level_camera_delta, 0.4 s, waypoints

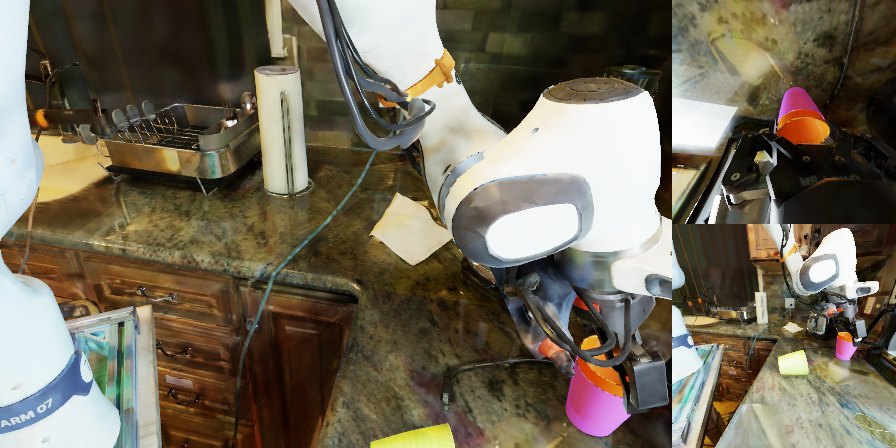R 319 402 335, 35 94 -1, 4 0 100, 88. Camera 474, 0 51 86, 100 0 0

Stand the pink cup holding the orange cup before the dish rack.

R505504498500498501500
